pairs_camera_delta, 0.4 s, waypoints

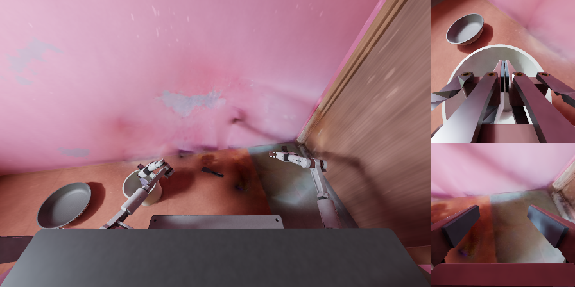R 403 60 975, -1 -8 100, 100 -1 1, 78. L -504 208 965, -69 34 64, 39 -57 72, 2. Base. Camera 1085, -1 -64 -77

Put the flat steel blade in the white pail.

R: position x=+0 y=+0 z=+0 rotation rx=+0.0 ry=-0.1 rz=+0.0 | L: position x=-13 y=+69 z=+46 rotation rx=-1.1 ry=-1.0 rz=-1.0 grip=-2 | base forward=+0 left=+0 turn_left=+0.0
